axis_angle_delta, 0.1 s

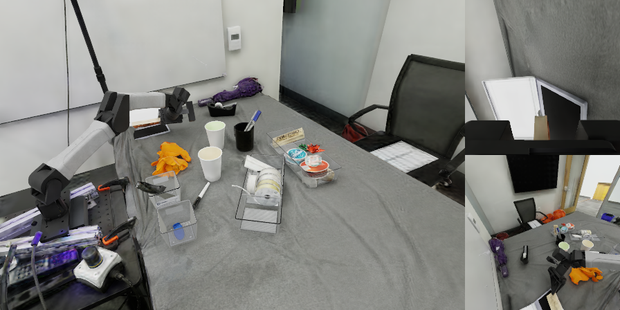R 416 450 73, -7 81 -59, -13 -59 -80, 20. Camera 260 -734 623, 34 75 -56, 90 -44 -6

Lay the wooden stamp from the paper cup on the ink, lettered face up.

position: 0.2 0.2 0.7; rotation: 0.46 -0.89 0.06 1.2; gripper: 0.5
